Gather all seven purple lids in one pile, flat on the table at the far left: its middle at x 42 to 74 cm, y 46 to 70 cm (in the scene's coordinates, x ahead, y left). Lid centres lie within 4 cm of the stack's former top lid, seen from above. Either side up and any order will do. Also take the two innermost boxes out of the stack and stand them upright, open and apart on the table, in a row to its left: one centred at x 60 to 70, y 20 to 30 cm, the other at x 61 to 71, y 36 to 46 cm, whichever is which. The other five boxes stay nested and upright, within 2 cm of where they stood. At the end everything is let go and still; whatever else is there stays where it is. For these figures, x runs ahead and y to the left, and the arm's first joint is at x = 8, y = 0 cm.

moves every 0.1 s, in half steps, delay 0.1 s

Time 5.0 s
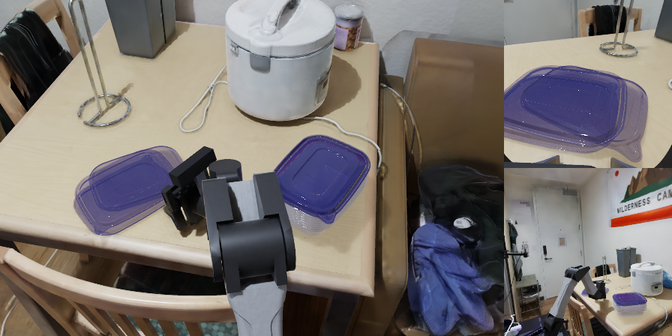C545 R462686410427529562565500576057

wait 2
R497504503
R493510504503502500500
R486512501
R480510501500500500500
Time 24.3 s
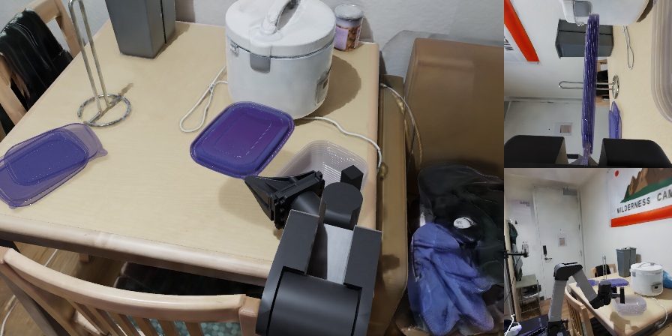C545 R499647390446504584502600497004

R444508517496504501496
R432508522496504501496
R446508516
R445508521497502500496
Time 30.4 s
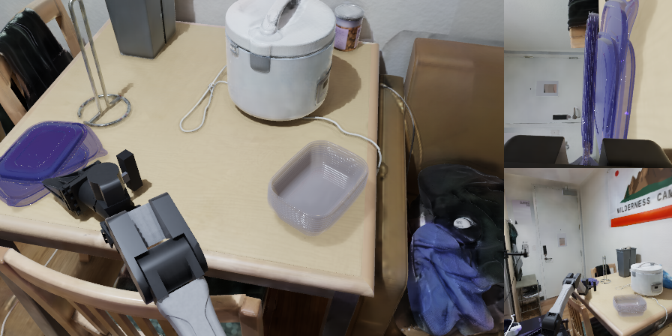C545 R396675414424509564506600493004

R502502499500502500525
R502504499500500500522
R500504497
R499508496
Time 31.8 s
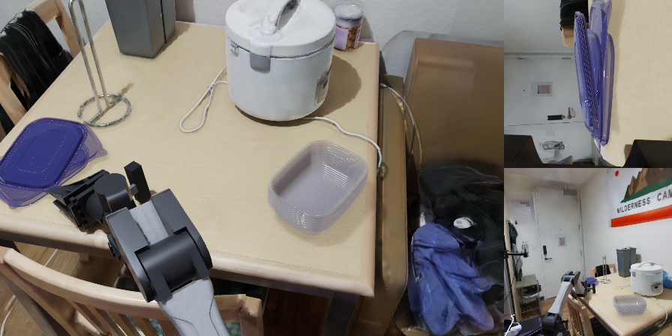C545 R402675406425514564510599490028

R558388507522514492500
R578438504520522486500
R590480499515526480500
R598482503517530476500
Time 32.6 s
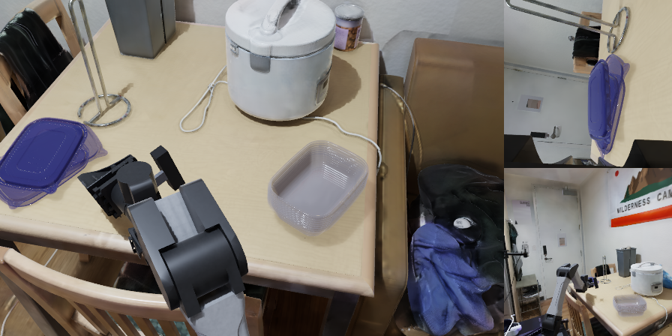C545 R423663404440516578526596501028

R591454498522528477500
R595458500521530475505
R598462497520530471505
R594464495518528472500
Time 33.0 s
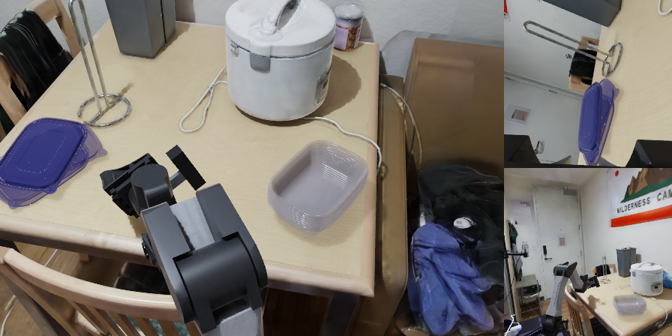C545 R436661403452516586539592505032

R600464496516530472500
R603468493514530470500
R599474491512528470500
R602480489507530468500
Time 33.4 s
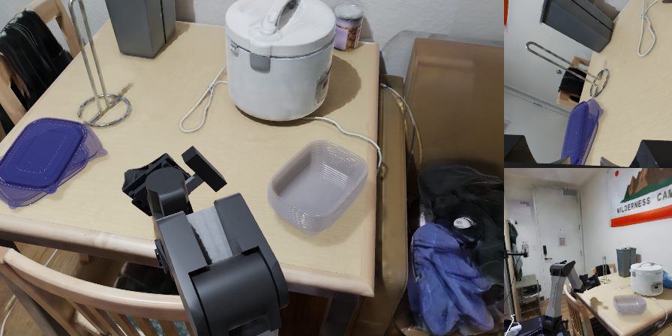C545 R449658402465515592551586505033

R604482488506530467500
R597488486503528469500
R601488485502528467500
R605490484499530464500
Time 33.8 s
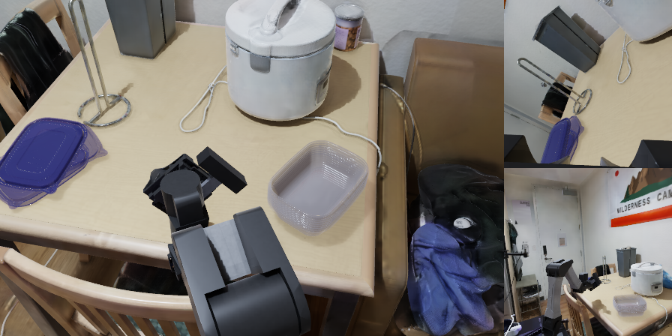C545 R462656401479516597564577501033

R599492481498528466500
R603492481498528466505
R604494479497528464505
R600498477493526467500
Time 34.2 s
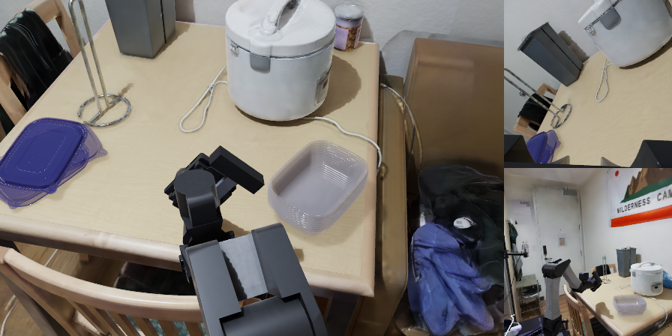C545 R475655399494517598574567493037

R602496476492528465500
R603494475492528465500
R598496474492526468500
R602498473489526468500
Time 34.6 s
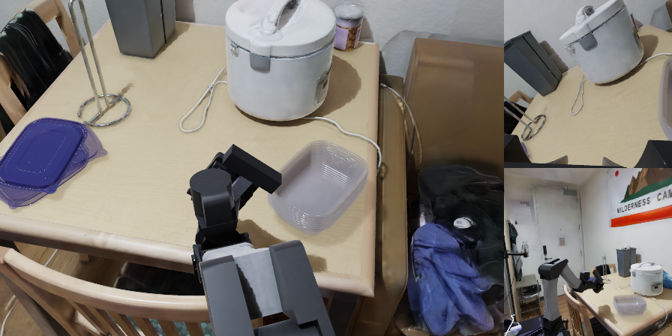C545 R489654398509518598582555482039

R604498472486526467500
R598496472487524469500
R600496470485526469500
R601496469483526467500
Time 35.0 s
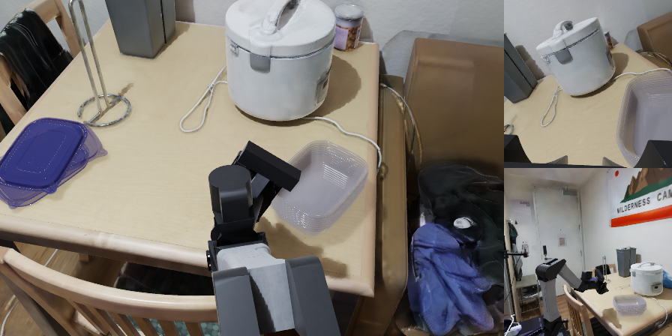C545 R503653396523520595586542470039

R594496470483524470500
R597490470483526470500
R598484472483526470500
R593478475486524470500
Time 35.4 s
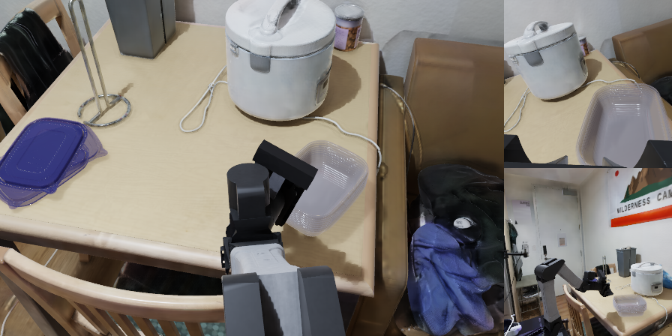C545 R516654393537524590586526457039

R597470480487524472505
R597464483486524473505
R588464485488522476500
R587478496486520480500
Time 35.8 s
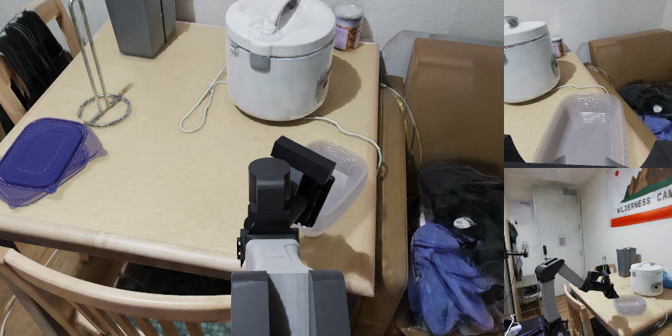C545 R530653391550525583583512446044

R586496504485516484500
R572506509484512490500
R556524518487508497500
R538528528490502503500
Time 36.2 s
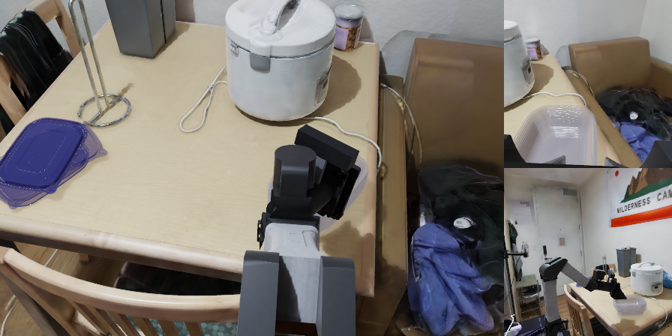C545 R543653393560525576578503438044

R528526531494500505500
R520524525497498505500
R515520516
R511516514501498504500
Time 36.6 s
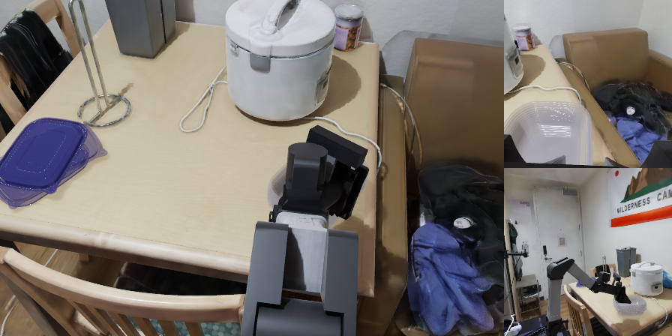C545 R548659396560530574577500437044

R509504514
R506498511504500502500
R506492511
R508494509504500502500
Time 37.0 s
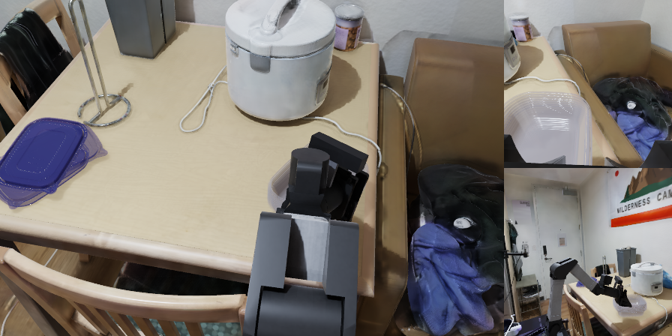C545 R548664397560533573578499437044

R506498508
R508498506
R508500506503502503500
R507496505
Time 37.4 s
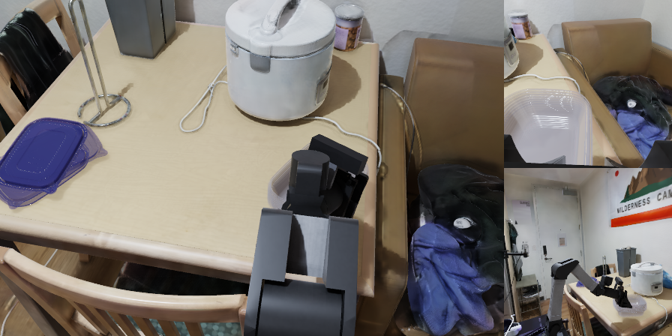C545 R549666397560534573578499437044

R505490506
R505486506505500503500
R505484506507500502500
R504486505
R505486503
R505486503
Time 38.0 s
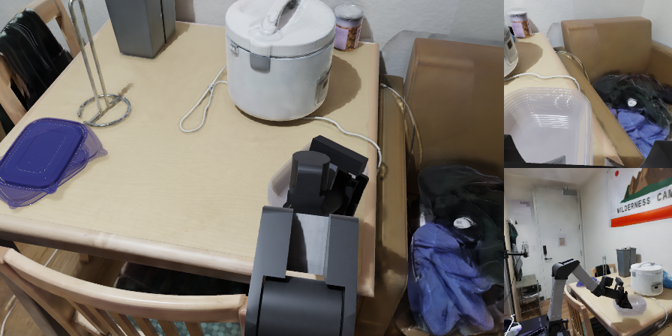C545 R549667397560534573577499437044

R503488503
R501488504
R500488503
R500490503
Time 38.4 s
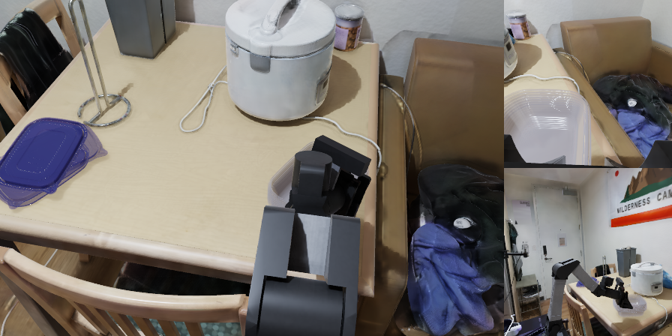C545 R549667398560534573577500436044

R498490501
R500492500
R500492500
R500494500
R500494500
R500494500
R500494500
hold
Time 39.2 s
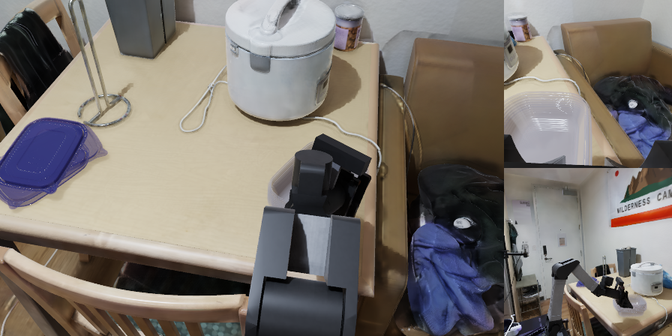C545 R549666398560533573577501437044

hold
hold
hold
R500502500497500500460
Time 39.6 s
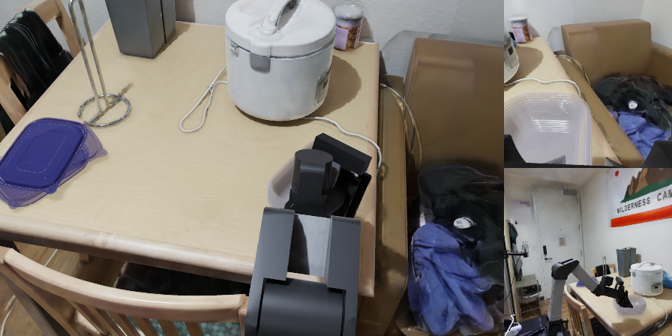C545 R549665398560533573577501437044

R500502500497500500460
R499502498497500500471
R497508497497500500493
R499508496497500500494
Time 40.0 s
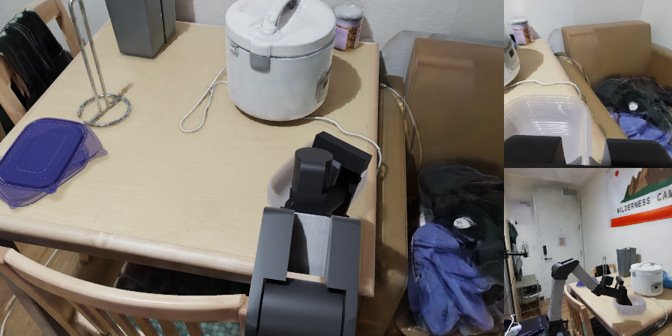C545 R549665398560532573577502437006

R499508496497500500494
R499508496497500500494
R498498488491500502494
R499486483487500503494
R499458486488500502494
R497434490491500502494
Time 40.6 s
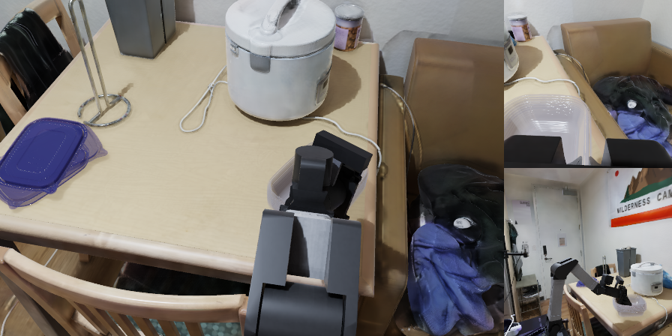C545 R549664398559534573577501437006

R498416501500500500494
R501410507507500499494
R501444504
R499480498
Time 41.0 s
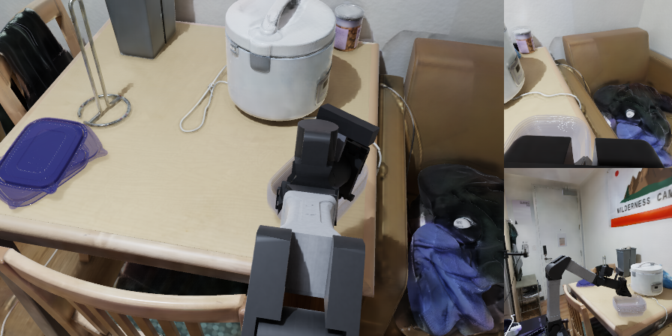C545 R549649399560532574577502437000

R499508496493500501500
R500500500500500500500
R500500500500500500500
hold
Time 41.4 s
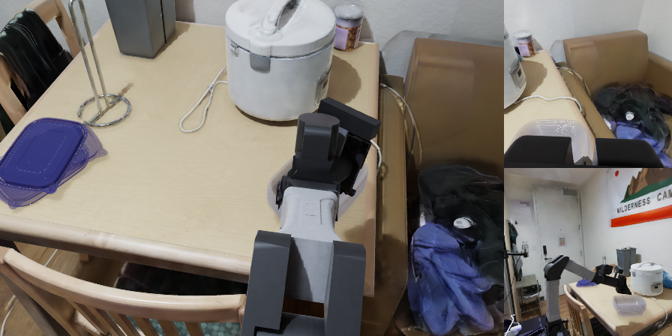C545 R549647398560532574577502437000

hold
R501514507504500499521
R500528510507500499521
R500552510504500499535
R502576506500500500515
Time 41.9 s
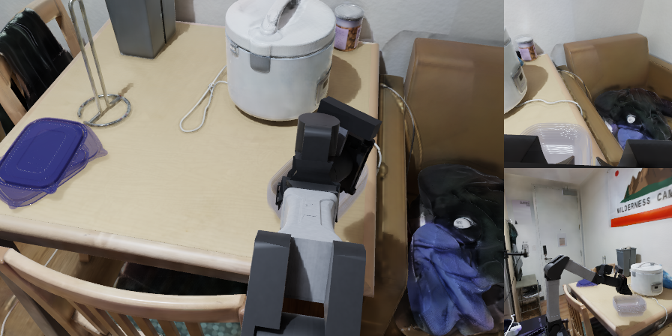C545 R549646399560529575577504437026

R501576504494500499510
R501570502
R500556503
R501550502
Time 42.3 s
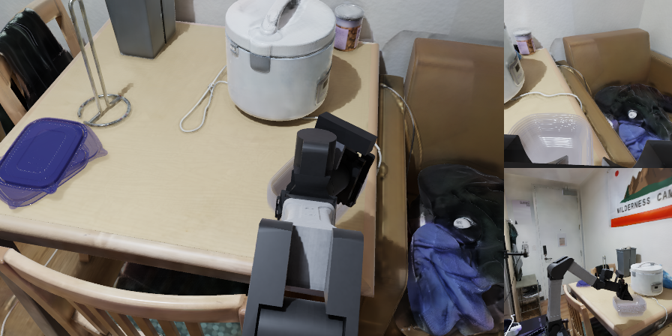C545 R550655399560530574577503437038

R502552499
R502552496493500501500
R501548494493500501500
R499548496493500501500
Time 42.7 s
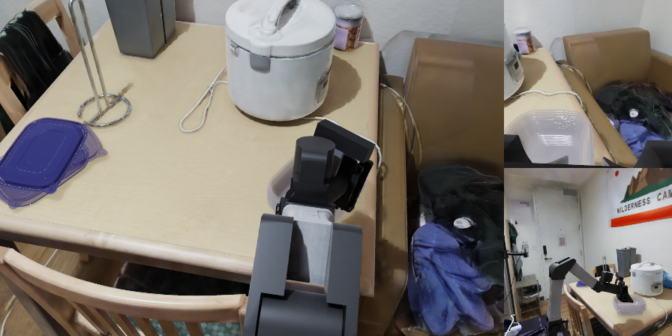C545 R550658400560530574577503437038

R498550494493500501500
R499554493490500500500
R498550491491500502500
R499542493493500501500
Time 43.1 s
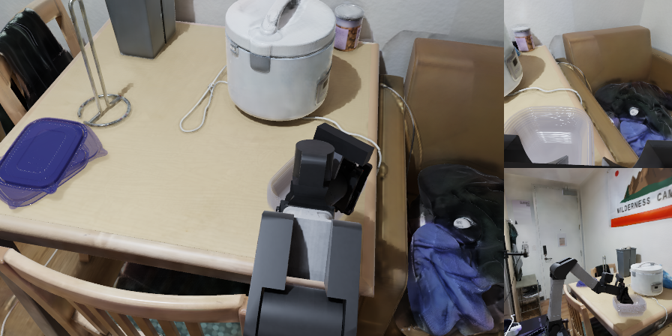C545 R550660399560531574577503437038

R499538493493500501500
R501536494493500501500
R501536494493500501500
R499536496493500501500
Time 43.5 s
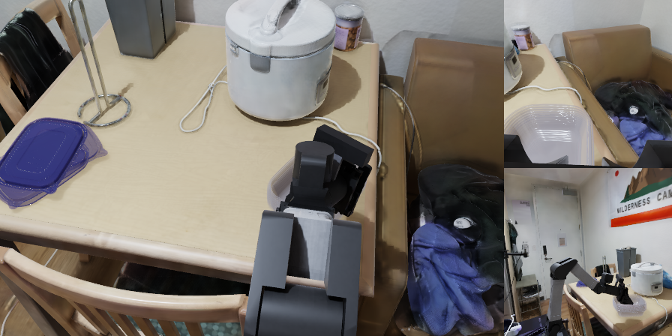C545 R550661399560531574577503437038

R498532494493500501500
R499520496
R500504497
hold
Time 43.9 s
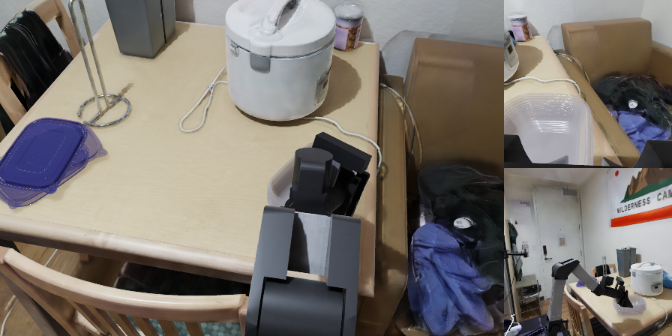C545 R549666398559534573577501437038

hold
R500498500502500499462
R502498499502500499462
R502498499502500499476
